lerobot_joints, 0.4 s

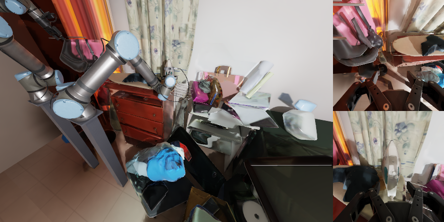R joints -127 -144 -93 27 150 -25, 642 -627 120, 88 42 -22, 43 -90 -1, 80. L joints -47 -55 -111 -86 72 40, 374 324 411, 45 -3 -89, 0 -100 4, 87. Camera -313 -1048 492, 72 34 -60, 42 -91 -1
{"right_j1.pos": -126.7, "right_j2.pos": -143.6, "right_j3.pos": -92.7, "right_j4.pos": 27.3, "right_j5.pos": 149.5, "right_j6.pos": -25.3, "right_grip.pos": 92, "left_j1.pos": -46.6, "left_j2.pos": -54.7, "left_j3.pos": -110.6, "left_j4.pos": -86.3, "left_j5.pos": 71.9, "left_j6.pos": 39.6, "left_grip.pos": 100}

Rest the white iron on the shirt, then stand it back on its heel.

{"right_j1.pos": -125.5, "right_j2.pos": -147.1, "right_j3.pos": -89.2, "right_j4.pos": 34.3, "right_j5.pos": 149.7, "right_j6.pos": -19.1, "right_grip.pos": 80, "left_j1.pos": -46.6, "left_j2.pos": -54.7, "left_j3.pos": -110.6, "left_j4.pos": -86.3, "left_j5.pos": 71.9, "left_j6.pos": 39.6, "left_grip.pos": 100}
